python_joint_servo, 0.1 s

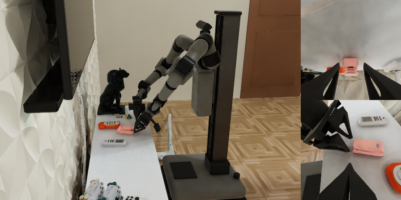R joints -25 44 -56 -109 20 16 -31, 391 38 60, 12 80 -58, 99 -16 -1, 0. L joints -68 46 -108 -101 -88 3 -29, 396 123 30, 55 -18 -81, 32 95 1, 49. Camera 497 1795 823, -10 -93 -34, -99 11 0
right.servo_j([-0.442, 0.776, -0.980, -1.905, 0.353, 0.283, -0.537])
right.gripper.move(0.000)
left.servo_j([-1.181, 0.802, -1.890, -1.760, -1.530, 0.059, -0.498])
left.gripper.move(0.049)

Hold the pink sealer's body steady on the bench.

left.servo_j([-1.158, 0.783, -1.876, -1.732, -1.533, 0.073, -0.497])
